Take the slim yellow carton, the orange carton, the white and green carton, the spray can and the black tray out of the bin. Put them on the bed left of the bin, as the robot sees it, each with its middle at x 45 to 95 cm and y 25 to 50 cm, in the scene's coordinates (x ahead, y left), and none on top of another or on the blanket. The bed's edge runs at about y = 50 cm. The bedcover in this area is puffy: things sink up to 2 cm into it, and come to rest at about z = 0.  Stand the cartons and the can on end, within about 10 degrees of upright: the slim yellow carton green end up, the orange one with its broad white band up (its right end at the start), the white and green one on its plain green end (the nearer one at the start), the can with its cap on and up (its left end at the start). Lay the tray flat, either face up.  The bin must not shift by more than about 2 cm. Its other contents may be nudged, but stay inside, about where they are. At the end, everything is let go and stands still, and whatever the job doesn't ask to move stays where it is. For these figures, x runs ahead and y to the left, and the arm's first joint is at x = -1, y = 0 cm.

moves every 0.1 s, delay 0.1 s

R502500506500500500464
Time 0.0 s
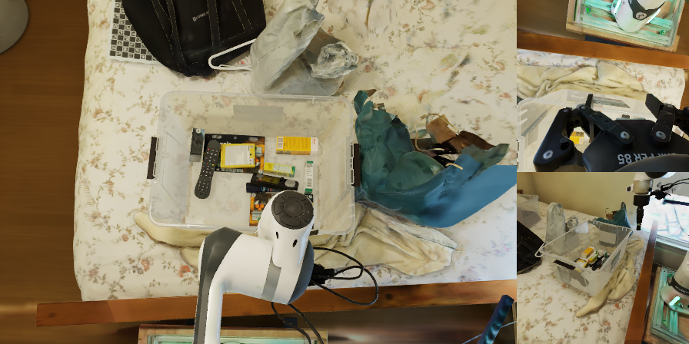C576 R510761265490598484402488483088e490676161

R504500512500500500464
R507502523500498500468
R511504533501496500478
R513510541501490500487
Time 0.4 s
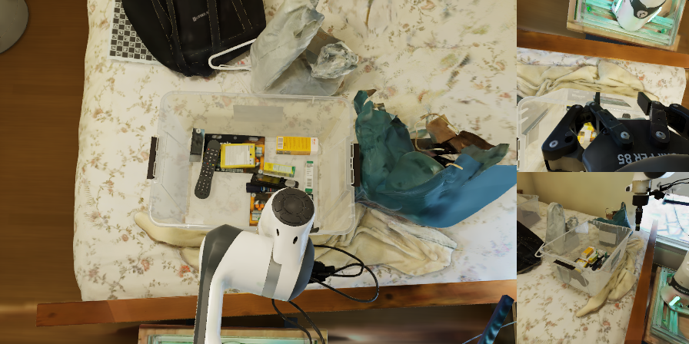C576 R511762267491598484402488483061e490675163

R514516545501486499500
R514524548501481499500
R515529549501477498500
R517534550500475498500
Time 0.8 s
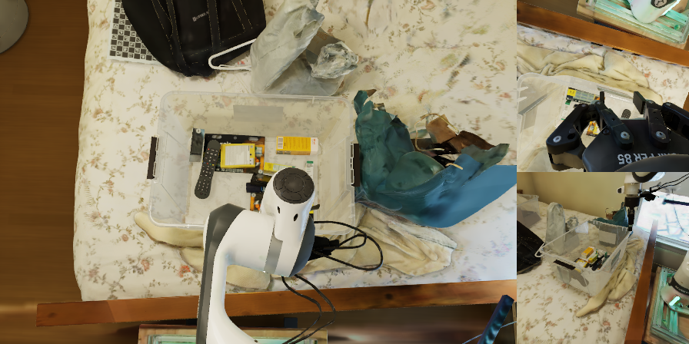C576 R513766278493599485405489470052e492672175

R519536551500473497500
R520538551501472497500
R520539551501472496500
R520539549501472496500
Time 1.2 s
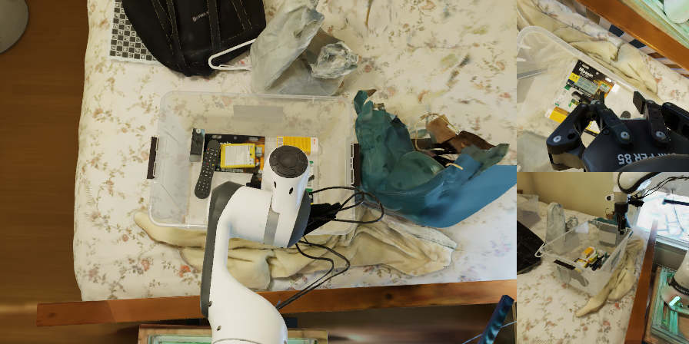C576 R516777292498599486416491447052e493671191

R519539548502472496500
R519539547502472497500
R519540546502472497500
R519542546502472497500
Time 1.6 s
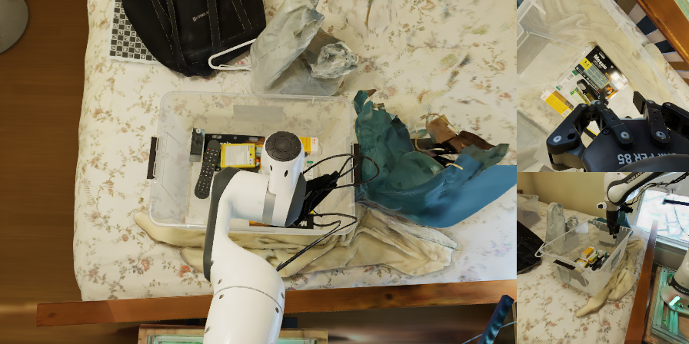C576 R520789304504599489433494426052e492673206

R518544546502472497500
R517544543502472497500
R515542541502473498500
R514543535502476499500
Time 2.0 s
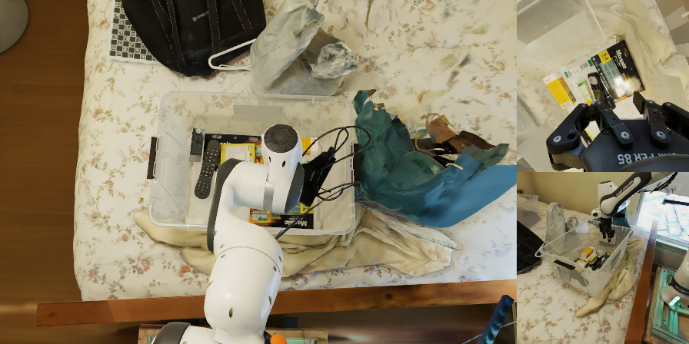C576 R524802316510599493456498410052e492677220

R513543531502479499500
R511544523502485500500
R509544516501490501500
R507539511501495501500
